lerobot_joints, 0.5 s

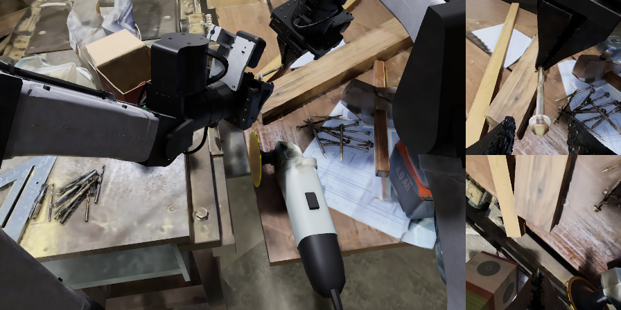R joints 21 133 135 -74 -11 62, 469 -9 160, 21 29 -93, -59 -72 -36, 4. L joints -20 88 40 29 13 4, 401 37 162, 77 -53 -34, -56 -83 1, 40. Camera -83 0 567, 63 12 -77, 11 -99 -6
{"right_j1.pos": 21.0, "right_j2.pos": 132.9, "right_j3.pos": 134.6, "right_j4.pos": -73.8, "right_j5.pos": -11.5, "right_j6.pos": 61.9, "right_grip.pos": 5, "left_j1.pos": -20.3, "left_j2.pos": 88.5, "left_j3.pos": 39.6, "left_j4.pos": 28.7, "left_j5.pos": 12.5, "left_j6.pos": 4.4, "left_grip.pos": 42}

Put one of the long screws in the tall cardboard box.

{"right_j1.pos": 21.0, "right_j2.pos": 133.0, "right_j3.pos": 133.3, "right_j4.pos": -72.8, "right_j5.pos": -11.3, "right_j6.pos": 61.8, "right_grip.pos": 0, "left_j1.pos": -20.3, "left_j2.pos": 88.6, "left_j3.pos": 39.6, "left_j4.pos": 29.6, "left_j5.pos": 12.5, "left_j6.pos": 4.5, "left_grip.pos": 42}
